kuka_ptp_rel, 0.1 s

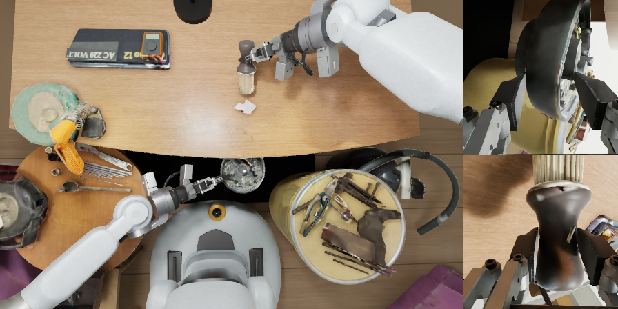R joints 23 58 -89 58 -77 35 30, 618 -97 248, 13 61 -78, -53 71 47, 36. L joints 67 -50 18 -96 -99 20 1, 283 -32 109, 31 -83 -47, 16 -44 88, 47. Camera 306 -21 871, 7 -5 -100, -1 -100 5

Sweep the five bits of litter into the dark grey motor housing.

R: PTP_REL {A1 0.64, A2 0.25, A3 -1.21, A4 0.08, A5 0.76, A6 -0.41, A7 0.15}
R: GRIP(0.0)
L: GRIP(3.2)
